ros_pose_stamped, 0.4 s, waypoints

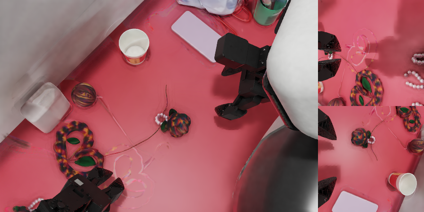R 212 -113 98, 38 20 -91, 47 -88 1, 77. L 263 180 100, 4 -47 -88, 100 6 1, 13. Camera 134 184 953, 18 -21 -96, -76 -65 0
right_pose: {position: {x: 0.2117, y: -0.1126, z: 0.0981}, orientation: {x: -0.947, y: -0.237, z: -0.212, w: 0.050}}
right_gripper: {position: 0.0770}
left_pose: {position: {x: 0.2626, y: 0.1803, z: 0.1001}, orientation: {x: 0.664, y: 0.707, z: -0.162, w: 0.181}}
left_gripper: {position: 0.0135}

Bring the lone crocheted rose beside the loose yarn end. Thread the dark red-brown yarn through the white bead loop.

right_pose: {position: {x: 0.2107, y: -0.1139, z: 0.0990}, orientation: {x: -0.947, y: -0.238, z: -0.212, w: 0.051}}
right_gripper: {position: 0.0773}
left_pose: {position: {x: 0.2629, y: 0.1802, z: 0.1002}, orientation: {x: 0.665, y: 0.707, z: -0.162, w: 0.181}}
left_gripper: {position: 0.0140}
